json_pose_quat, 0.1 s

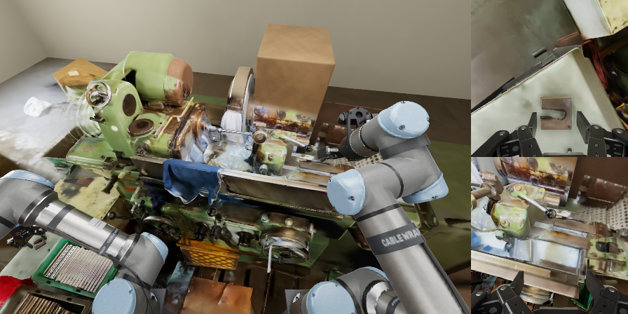R 375 -361 579, 46 1 -89, 2 -100 0, 88. L 311 948 16, -10 -11 -99, 71 -71 0, 59. Camera -111 -34 1114, 68 0 -74, 1 -100 1
{"right": {"position": [0.375, -0.361, 0.579], "rotation": [0.001, -0.971, -0.008, -0.238], "gripper": 0.088}, "left": {"position": [0.311, 0.948, 0.016], "rotation": [0.030, 0.922, 0.380, -0.067], "gripper": 0.059}}

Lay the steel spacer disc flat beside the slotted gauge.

{"left": {"position": [0.311, 0.948, 0.036], "rotation": [0.029, 0.922, 0.380, -0.066], "gripper": 0.058}}
